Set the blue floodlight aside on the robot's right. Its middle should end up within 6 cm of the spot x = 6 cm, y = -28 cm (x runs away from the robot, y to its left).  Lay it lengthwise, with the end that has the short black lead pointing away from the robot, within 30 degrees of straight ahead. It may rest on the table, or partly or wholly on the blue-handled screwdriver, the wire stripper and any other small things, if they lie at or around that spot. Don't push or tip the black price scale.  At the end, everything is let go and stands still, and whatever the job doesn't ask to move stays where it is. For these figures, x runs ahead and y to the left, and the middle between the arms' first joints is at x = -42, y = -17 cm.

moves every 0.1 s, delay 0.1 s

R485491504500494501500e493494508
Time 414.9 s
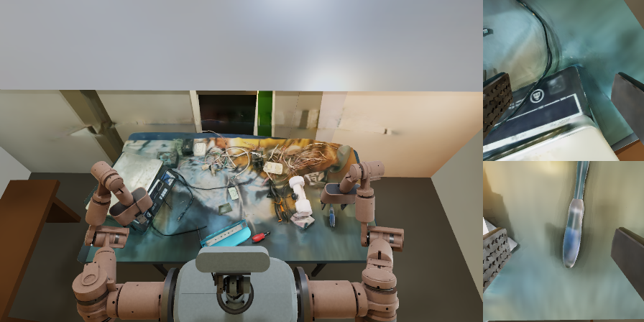C557 R599808389499600504600501498082e618774342 L390795368499600499428499430082e357765341

R457475509501481503500e479483522
R450469510502478504500e475480525
R472483505501489502500e486489514
R492497500
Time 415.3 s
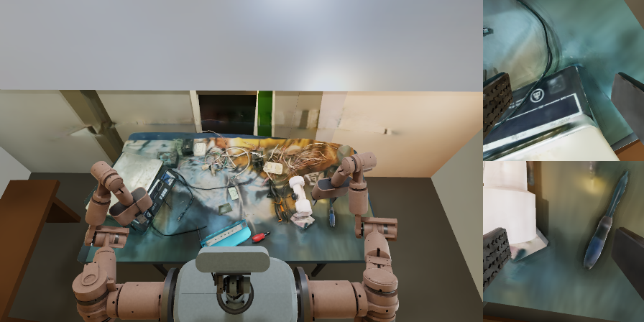C557 R586799393495600505598504518082e613769348 L390795368499600499428499430082e357765341

R499501499
R499502499
R499502499
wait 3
R494500501501497500500e497500501
R476501504502489501500e489499503
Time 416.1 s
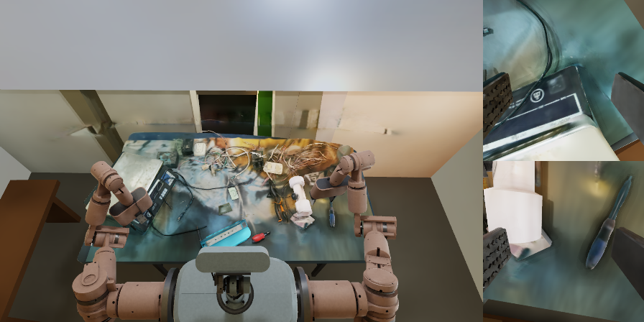C557 R585799393495600505598504520082e611768350 L390795368499600499428499430082e357765341

R451502506502478502500e478497507
R428502507503469503500e468494510
R410501503505462504500e460492511
R397499495507456504500e454489511
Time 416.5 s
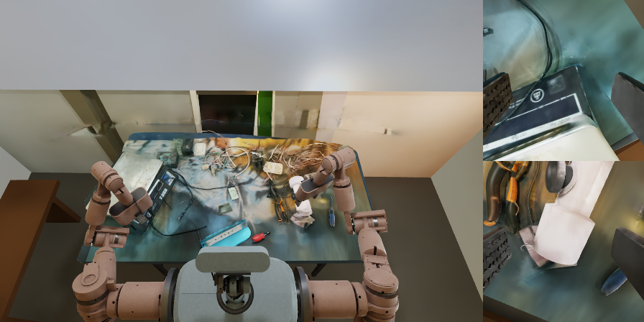C557 R563800394490599506584505553082e602767352 L390795368499600499428499430082e357765341

R391497486508453503500e451485510
R390497476509451502500e449481509
R394497467510452500500e449479506
R403498460510454500500e450478503
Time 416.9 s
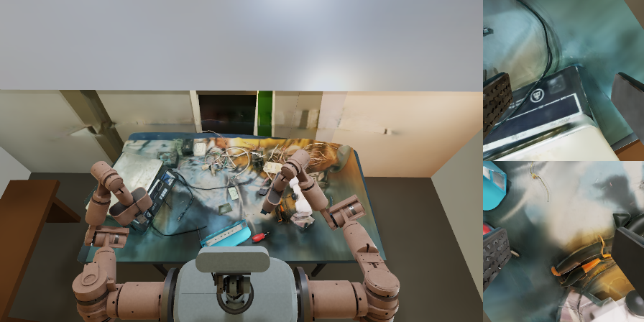C557 R519800387482598508529498596082e583761356 L390795368499600499428499430082e357765341

R416500457510457499500e455478501
R432503458510462498500e461480498
R447504464509469498500e467482498
R463504472507478498500e476486497
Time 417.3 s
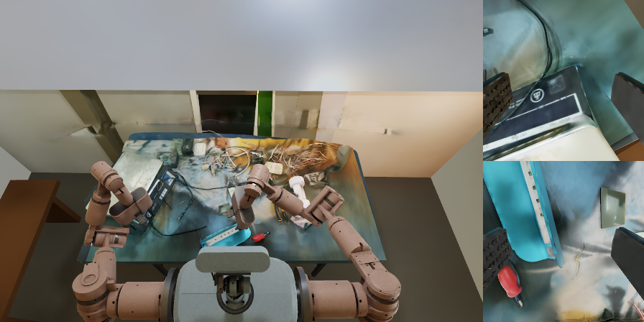C557 R487801371479597510470484594082e566753356 L390795368499600499428499430082e357765341

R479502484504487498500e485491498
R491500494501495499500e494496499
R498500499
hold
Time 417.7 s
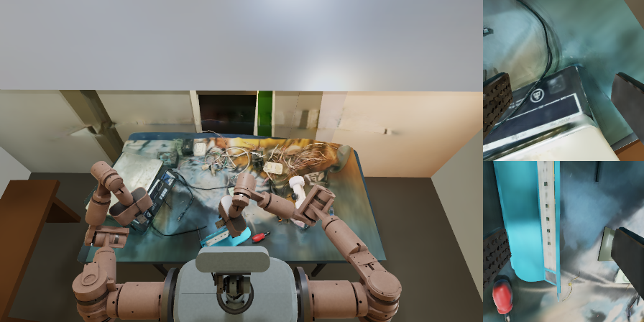C557 R479802365479597511455481587082e560750355 L390795368499600499428499430082e357765341

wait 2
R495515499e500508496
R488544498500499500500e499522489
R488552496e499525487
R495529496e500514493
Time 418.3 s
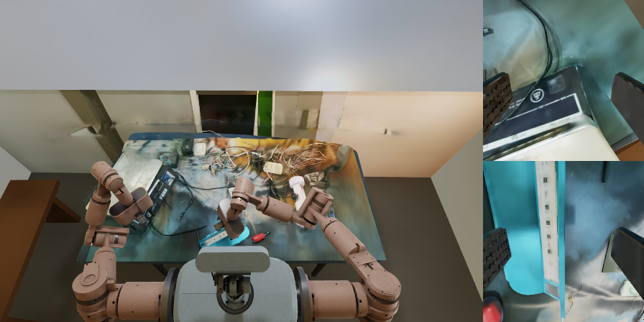C557 R476812365479597511454480587082e560753353 L390795368499600499428499430082e357765341

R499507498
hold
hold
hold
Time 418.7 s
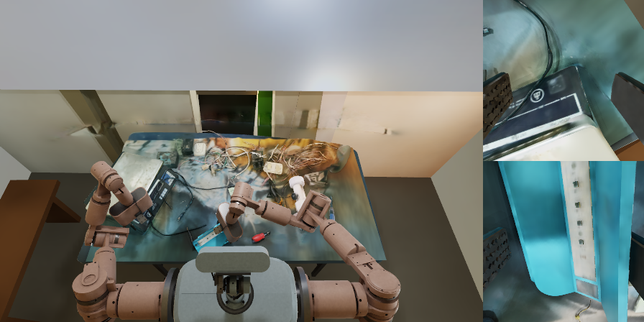C557 R475817364479597510454481587082e559756352 L390795368499600499428499430082e357765341

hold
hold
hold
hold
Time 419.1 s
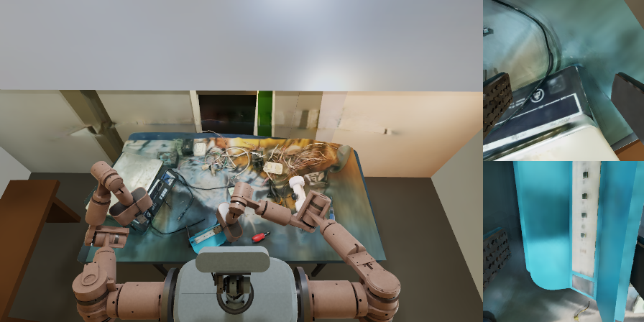C557 R475817365479597510454481587082e559756352 L390795368499600499428499430082e357765341

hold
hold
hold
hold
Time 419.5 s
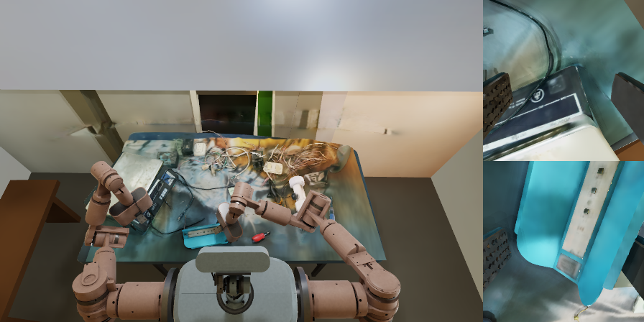C557 R475817365479597510454481587082e559757351 L390795368499600499428499430082e357765341

R486500502499504505500e498504497
R458500508496514514500e490510490
R440500512493521519500e484514484
R451500509494518516500e486511486
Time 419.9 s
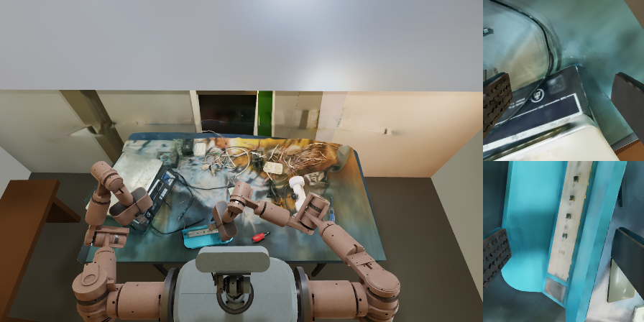C557 R464817367468594511469479593082e558758350 L390795368499600499428499430082e357765341

R478500503497508507500e494506493
R496501500
hold
hold
